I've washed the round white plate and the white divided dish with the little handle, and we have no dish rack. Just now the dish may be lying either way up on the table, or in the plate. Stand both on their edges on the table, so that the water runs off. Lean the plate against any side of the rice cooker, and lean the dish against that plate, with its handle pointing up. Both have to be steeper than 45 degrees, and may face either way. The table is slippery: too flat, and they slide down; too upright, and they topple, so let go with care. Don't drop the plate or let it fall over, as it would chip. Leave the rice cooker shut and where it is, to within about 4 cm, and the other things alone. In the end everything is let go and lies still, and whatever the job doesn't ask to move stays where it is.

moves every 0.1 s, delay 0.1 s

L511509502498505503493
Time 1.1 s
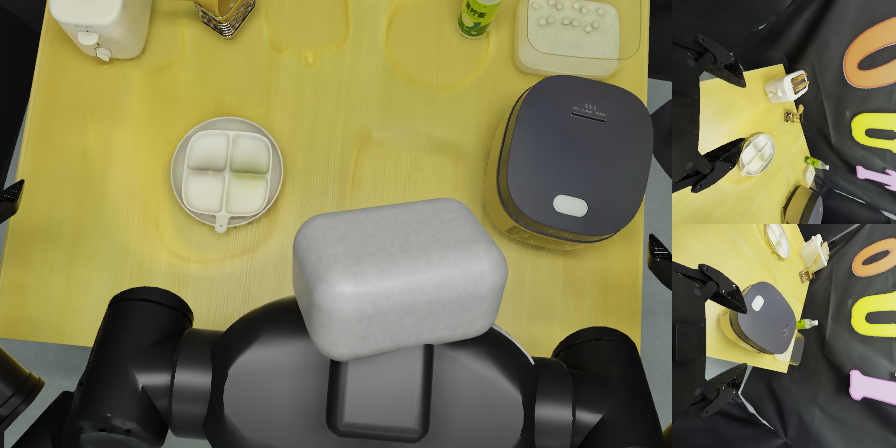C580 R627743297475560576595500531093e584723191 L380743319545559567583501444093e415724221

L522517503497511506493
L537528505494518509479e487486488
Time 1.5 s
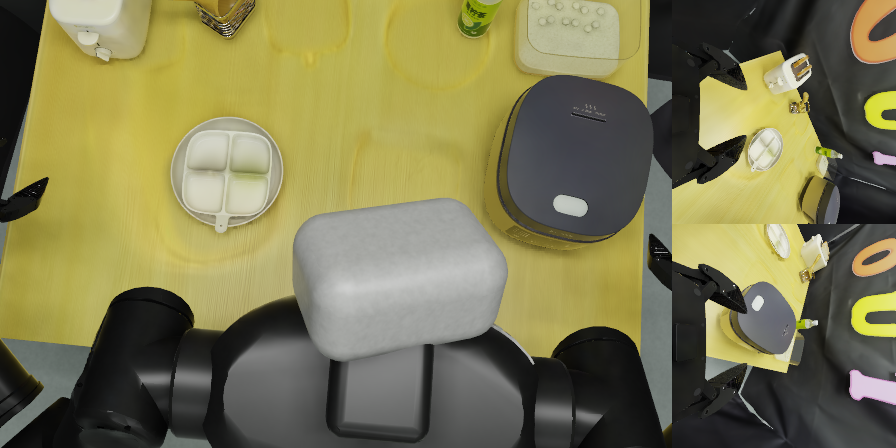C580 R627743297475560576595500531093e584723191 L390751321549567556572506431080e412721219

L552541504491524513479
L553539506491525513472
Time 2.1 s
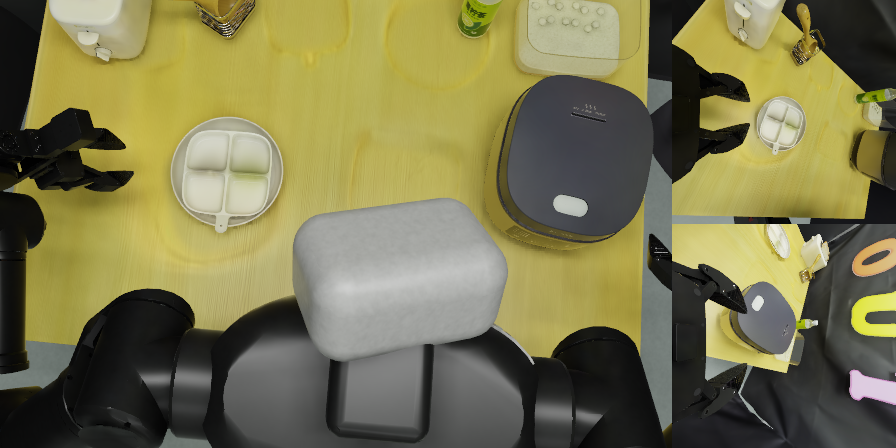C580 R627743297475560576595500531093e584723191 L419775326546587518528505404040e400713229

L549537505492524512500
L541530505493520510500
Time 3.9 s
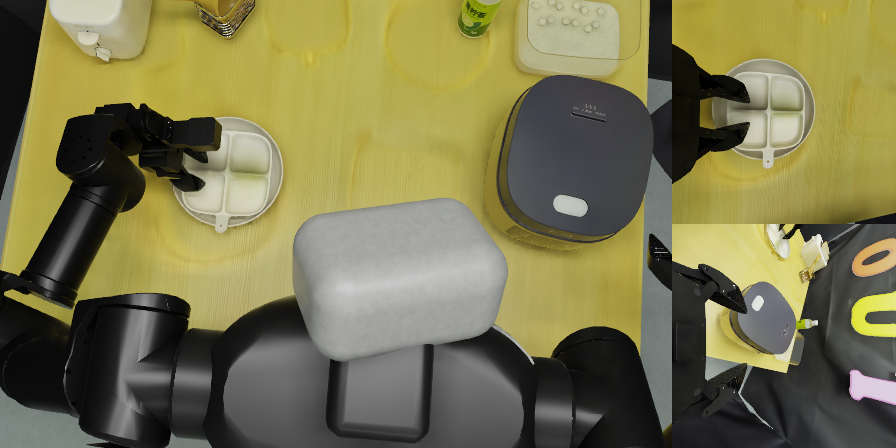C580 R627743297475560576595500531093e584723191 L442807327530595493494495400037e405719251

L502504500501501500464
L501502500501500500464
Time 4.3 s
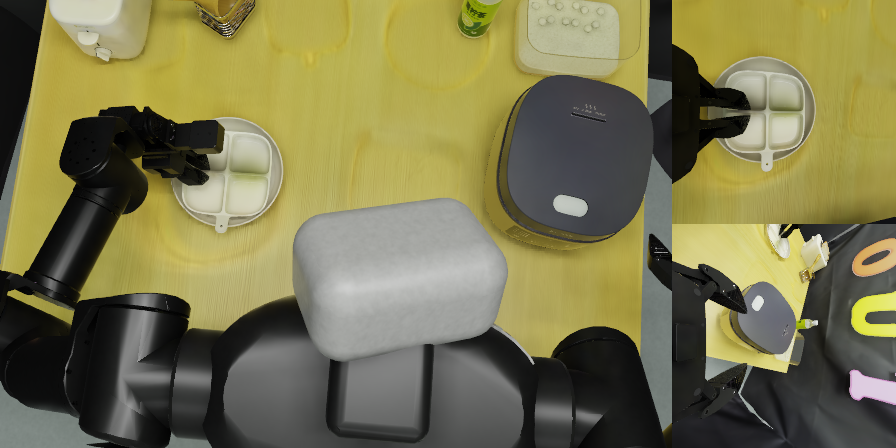C580 R627743297475560576595500531093e584723191 L443808328530595494494495400004e405720251

hold
hold
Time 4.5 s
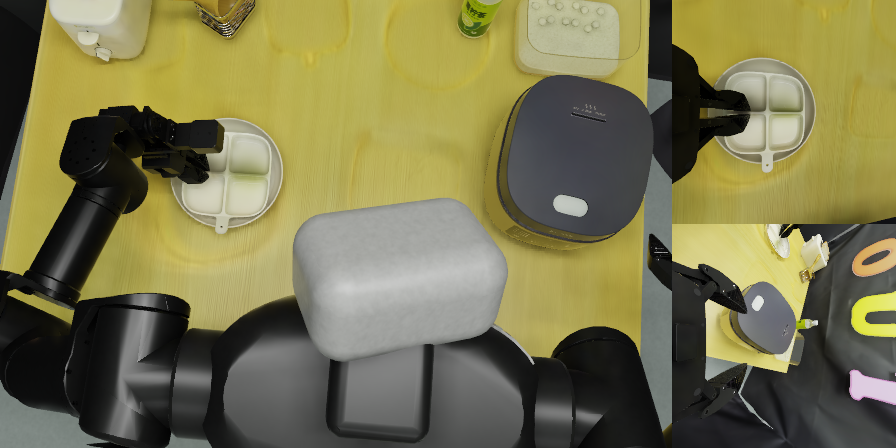C580 R627743297475560576595500531093e584723191 L443808328530595494494495400004e405720251

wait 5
L500494500
L500487500
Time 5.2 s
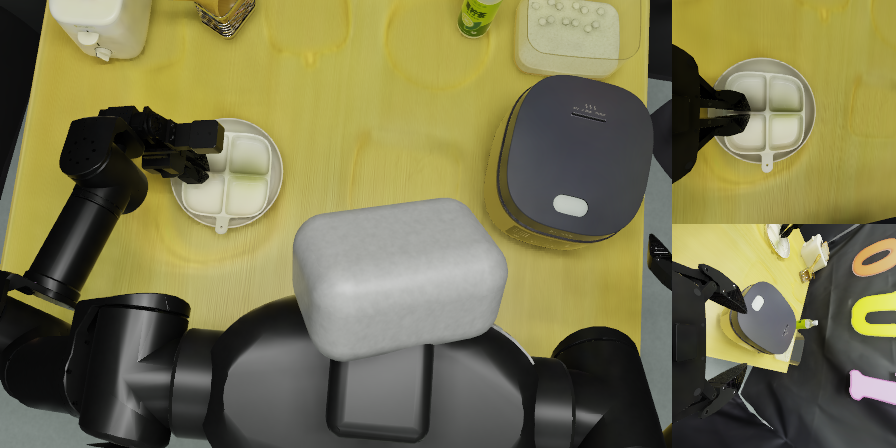C580 R627743297475560576595500531093e584723191 L443807327530595494494495400004e405720251

L501479498
L502474496500498500498
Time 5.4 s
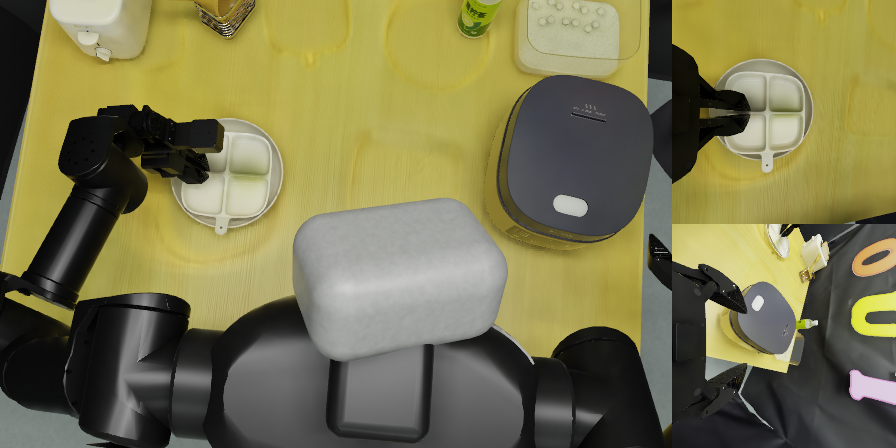C580 R627743297475560576595500531093e584723191 L443805327530595493494495400004e404719250

L508475484501495500498
L512478474501493500498
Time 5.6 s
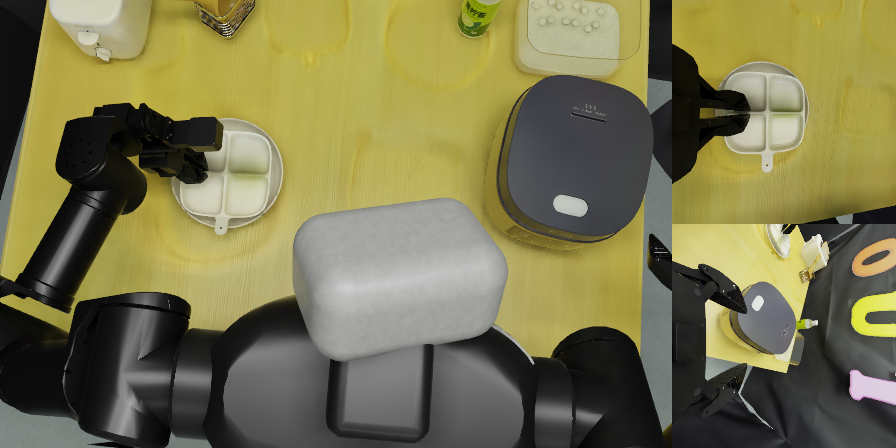C580 R627743297475560576595500531093e584723191 L444798325530595495497496400004e403718246

L519486459501490500498
L523491452502488500498
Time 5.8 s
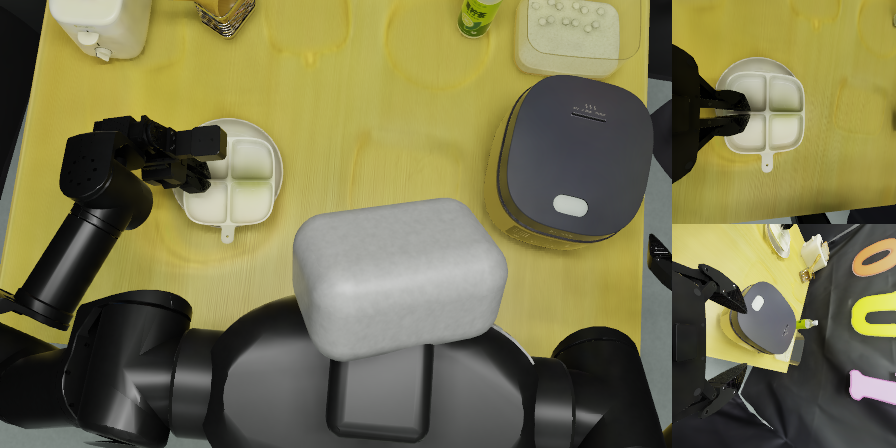C580 R627743297475560576595500531093e584723191 L446796320529596497502496400004e402717241

L528497445501488499498
L527500445501488499498
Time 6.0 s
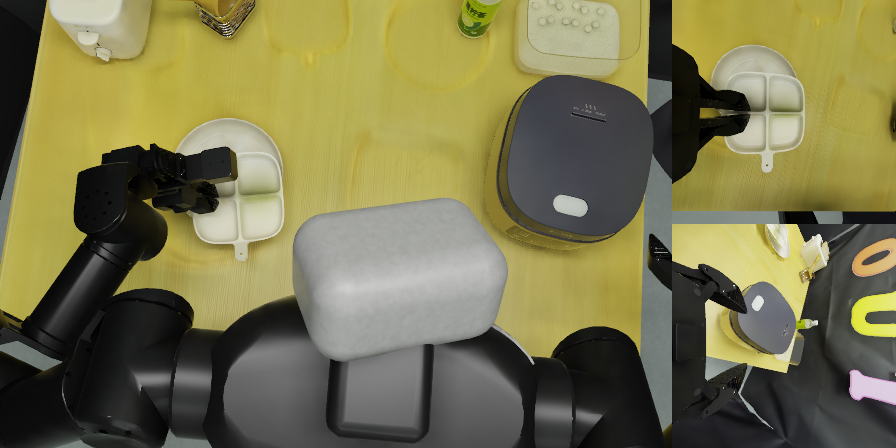C580 R627743297475560576595500531093e584723191 L451795310529596501511498401004e403717231

L527504445501487498498
L529508443500487498498
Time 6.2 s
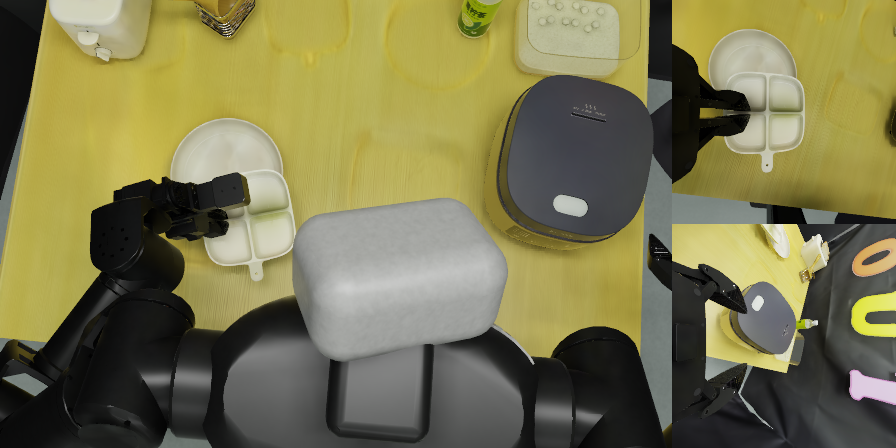C580 R627743297475560576595500531093e584723191 L457795298529596507523500403004e408717218

L528513445499487499498
L529516446499487498498
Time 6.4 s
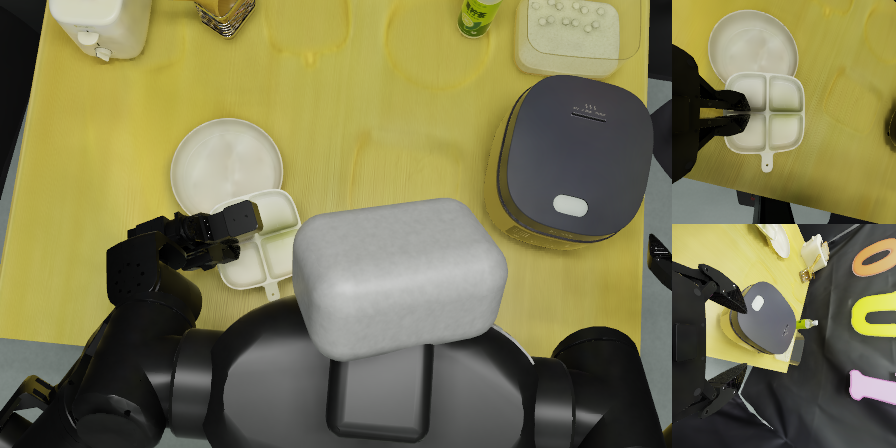C580 R627743297475560576595500531093e584723191 L461797290528596510530501405004e411716210

L525521453500490498498
L520524459499492499498
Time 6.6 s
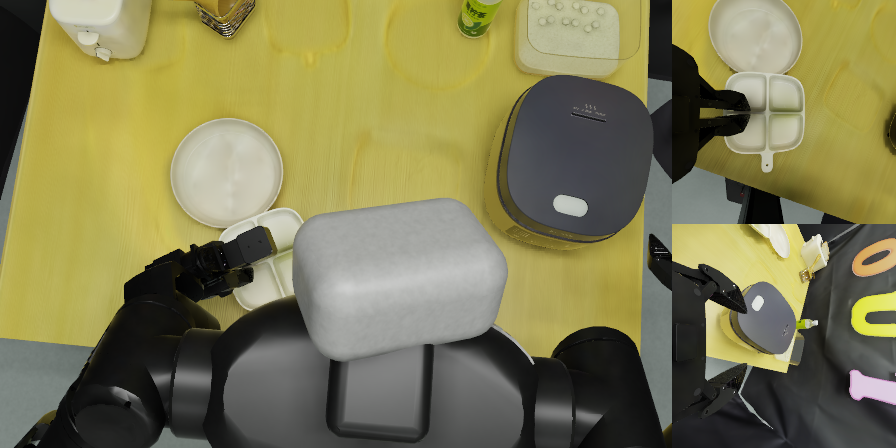C580 R627743297475560576595500531093e584723191 L466800281528595513538501408004e417714201

L511522474499496500498
L507518484
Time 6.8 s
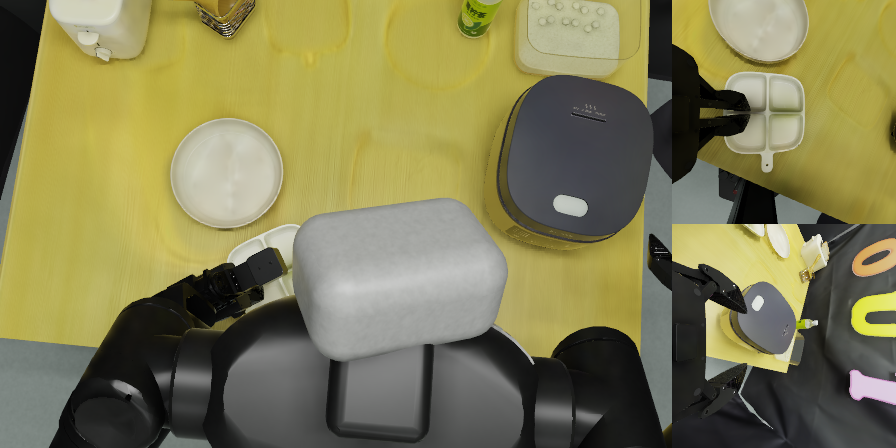C580 R627743297475560576595500531093e584723191 L470806273528595514543501410004e422712195

L502511495
L501507497
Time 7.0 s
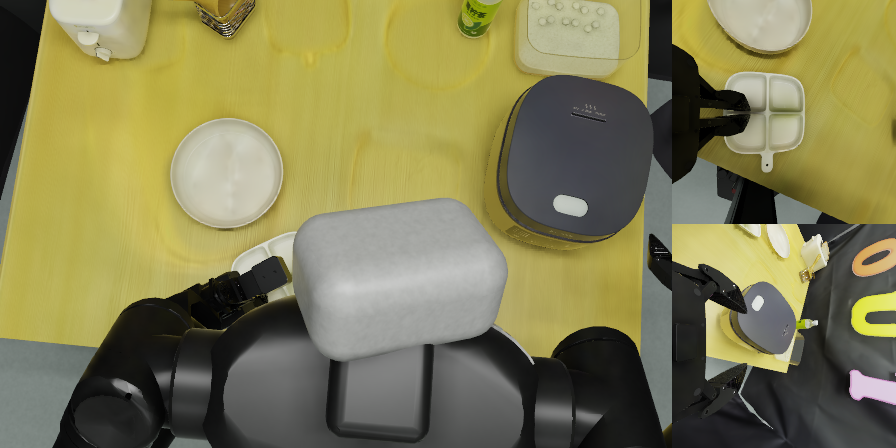C580 R627743297475560576595500531093e584723191 L470808272528595514543501410004e423711194

L500503500
hold
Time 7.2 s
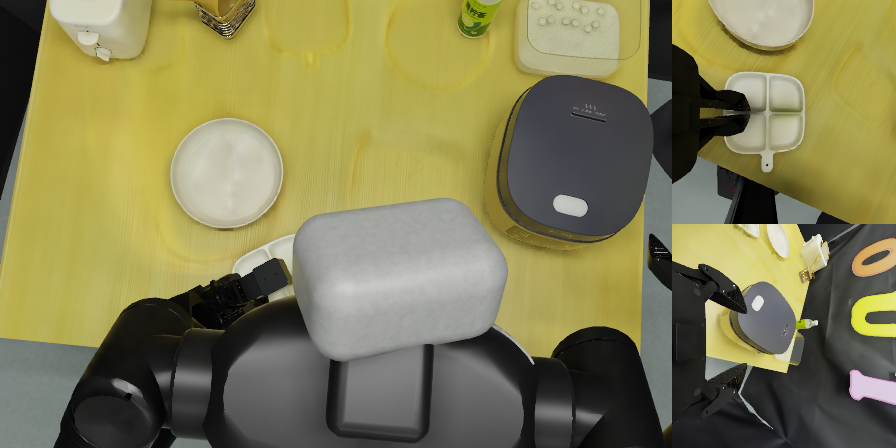C580 R627743297475560576595500531093e584723191 L470809271528595514542501409004e423711194

hold
hold
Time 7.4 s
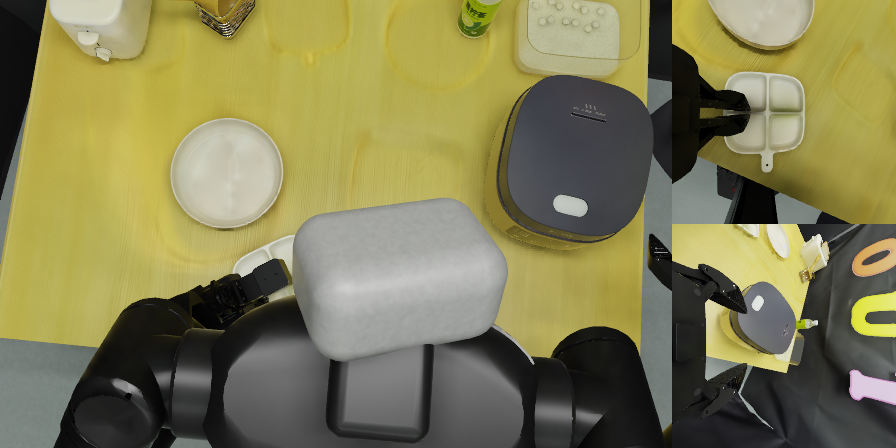C580 R627743297475560576595500531093e584723191 L471809271528595514542501409004e423711194

L500501501500499500528
L500500501500499500528
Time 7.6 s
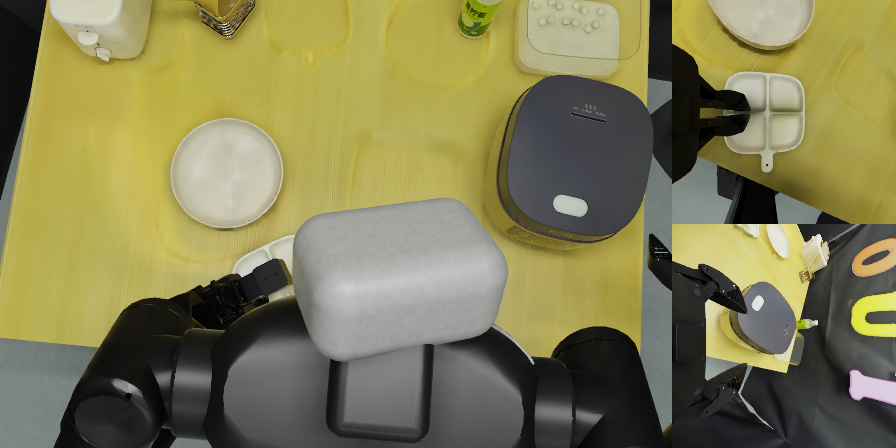C580 R627743297475560576595500531093e584723191 L471809271528595514543501410005e423711194

L500500501500500500523
L500500501500500500509
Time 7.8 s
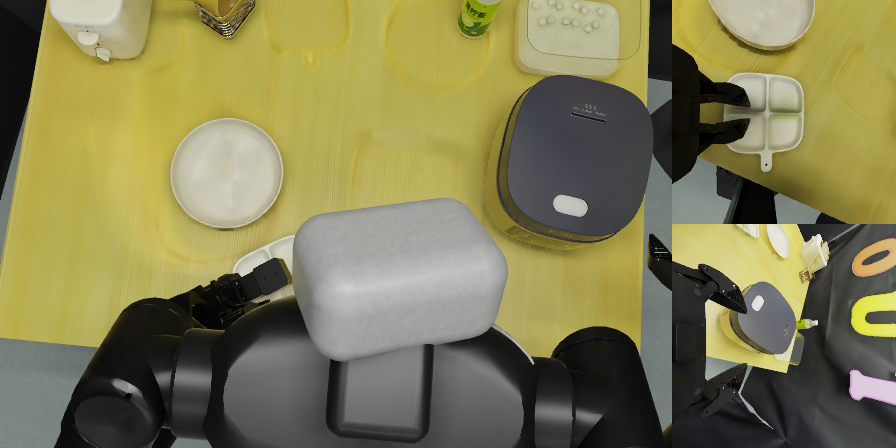C580 R627743297475560576595500531093e584723191 L471809271528595514543501410028e423712194

hold
hold
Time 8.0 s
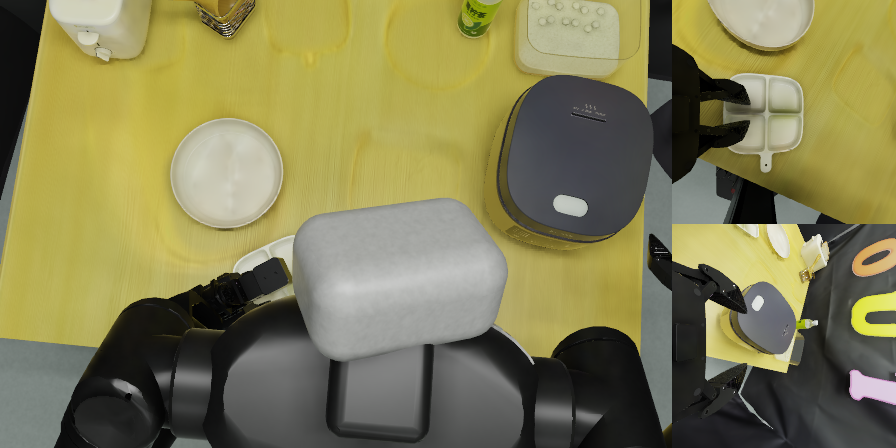C580 R627743297475560576595500531093e584723191 L471809272528595514543501410030e423712194

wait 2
L498495499
L497489498
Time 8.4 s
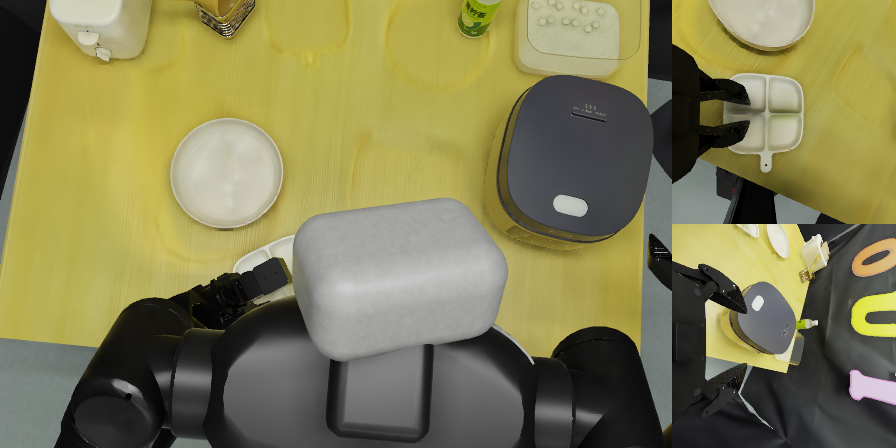C580 R627743297475560576595500531093e584723191 L470809271528595514543500410030e423711194

L494479498
L493473497
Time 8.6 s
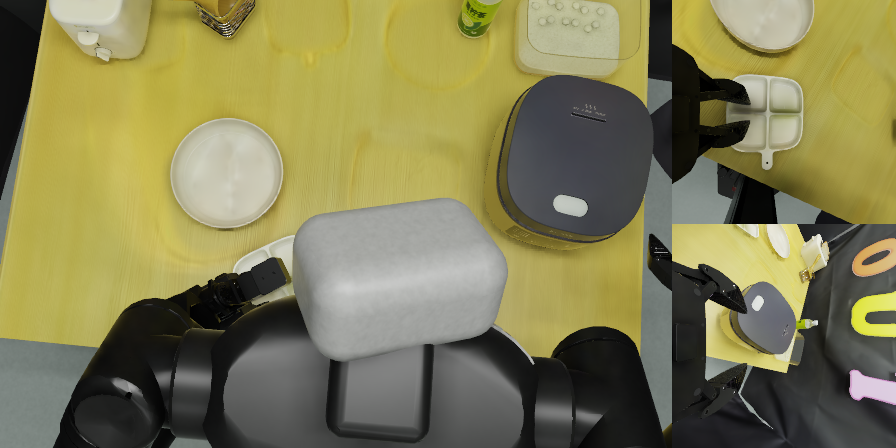C580 R627743297475560576595500531093e584723191 L470806271528595514543500410030e422710193

L494473498
L495475497
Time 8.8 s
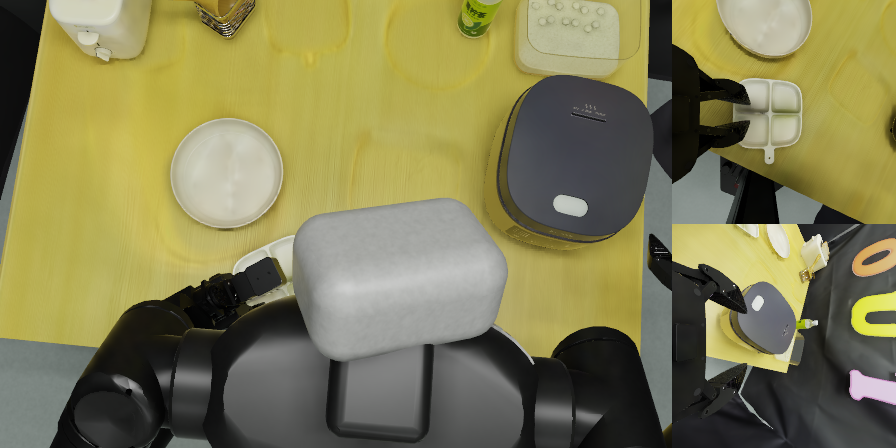C580 R627743297475560576595500531093e584723191 L468801270528595514543500410030e421708192

L497486498
L499495500
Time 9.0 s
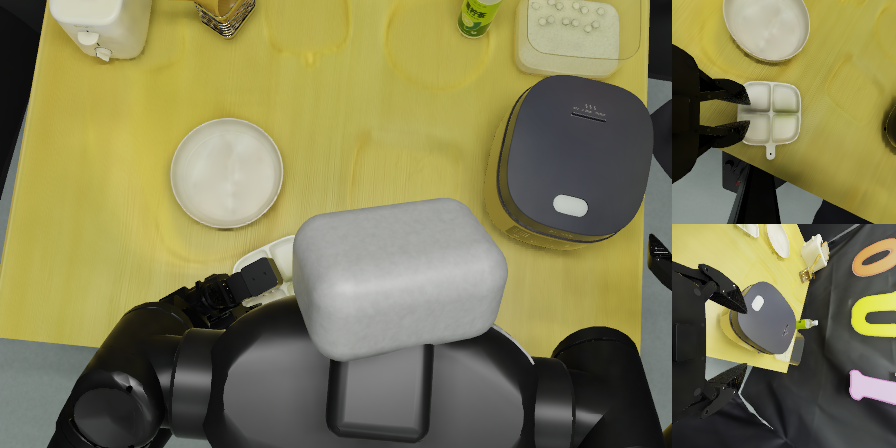C580 R627743297475560576595500531093e584723191 L468796270528595514543501410030e419706191

hold
hold
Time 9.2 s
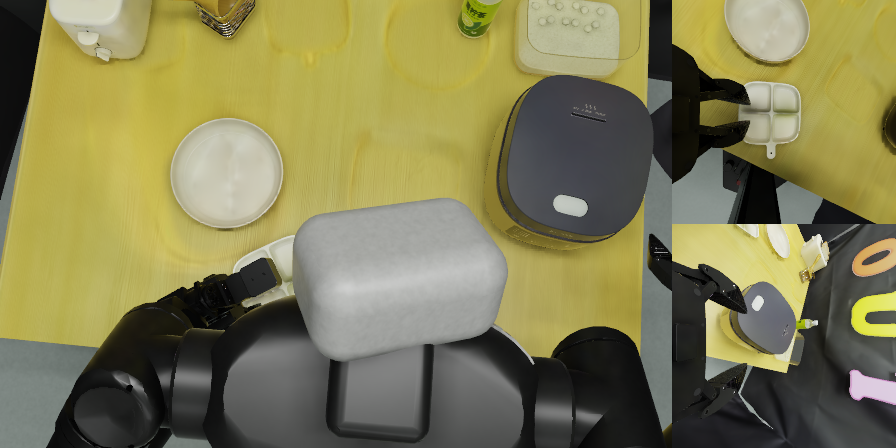C580 R627743297475560576595500531093e584723191 L467796270528595514543500410030e419705191

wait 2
L495498512505504499500
L489497523509507498500
L476497535515511499506
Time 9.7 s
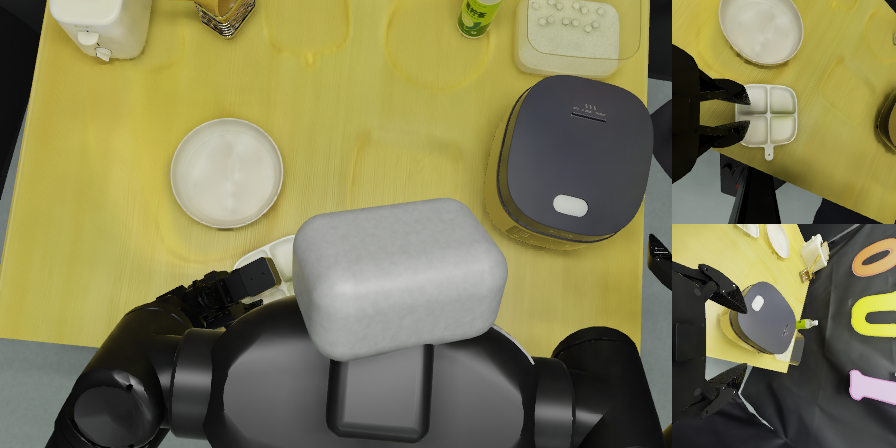C580 R627743297475560576595500531093e584723191 L467795275531593518538505408030e416703192

L472496543518514498506
L467497546519514499506
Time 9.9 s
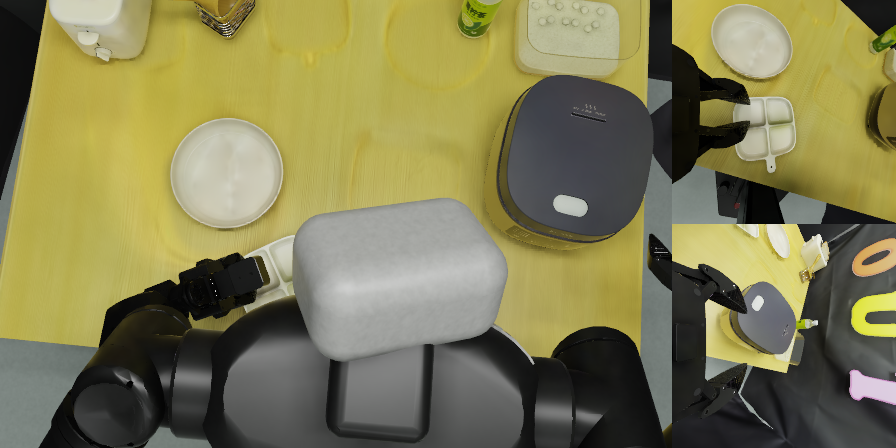C580 R627743297475560576595500531093e584723191 L465794281535590525531514406032e413701193

L466497548520514499500
L471499538516512499500
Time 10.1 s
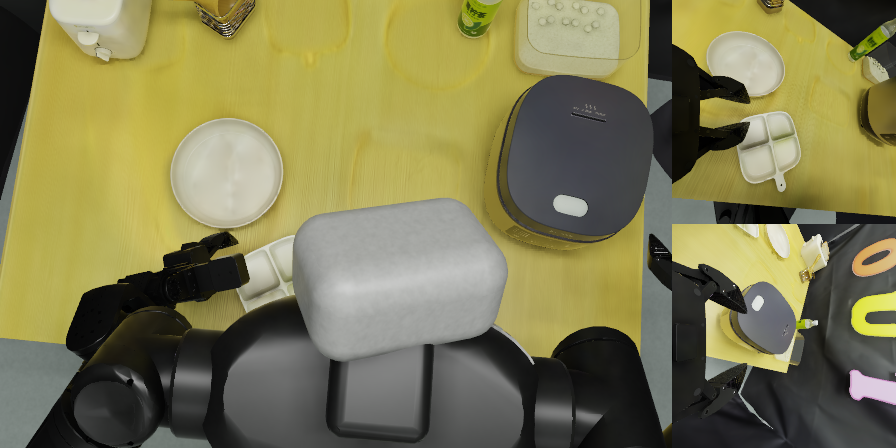C580 R627743297475560576595500531093e584723191 L460793290540585534521527406035e408699195

L475500531512509499500
L487500517506504500500
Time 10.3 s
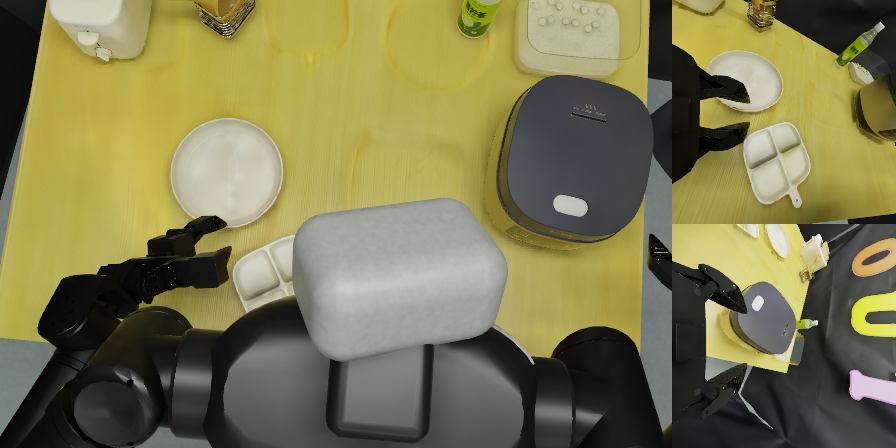C580 R627743297475560576595500531093e584723191 L455792297544581539514537408036e404698199

L492501507
hold
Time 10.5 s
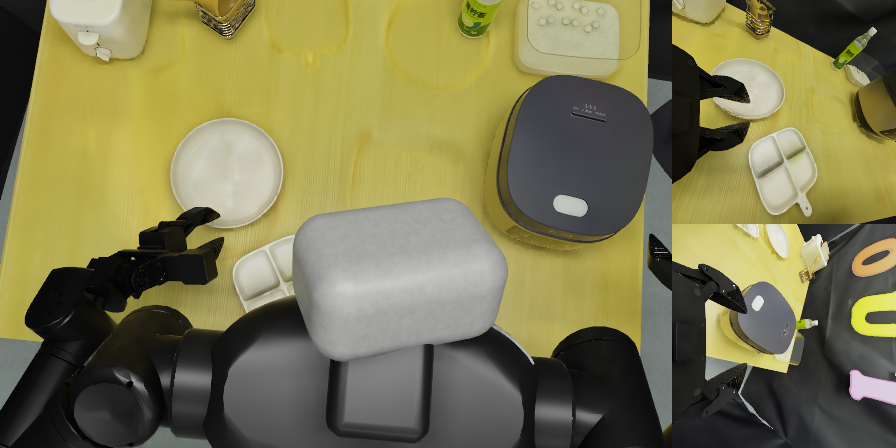C580 R627743297475560576595500531093e584723191 L452792300545579541512540409036e402698201

hold
hold
